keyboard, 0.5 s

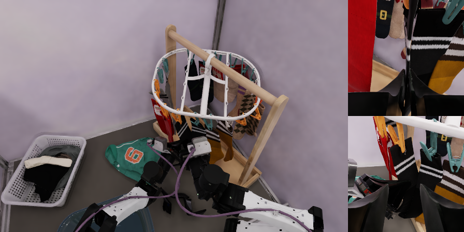R 48 654 449, -23 -7 97, 97 -6 23, 46. L 33 746 534, 49 -32 81, 73 -36 -58, 4. Camera 1013, -1 74 67, 100 1 0

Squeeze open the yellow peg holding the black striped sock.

R> a11 r10 w7 i2 e2 L> a2 w1 x4
